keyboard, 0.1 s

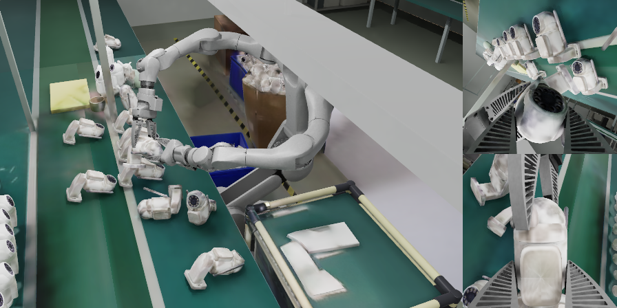R -376 997 1525, -9 86 -51, -70 -41 -58, 80. L -324 985 1470, -71 30 64, -43 53 -73, 78. Base. Camera 1268, 0 56 83, 100 0 0

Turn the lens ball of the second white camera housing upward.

R> x41 L> i7 q2 l6 x4
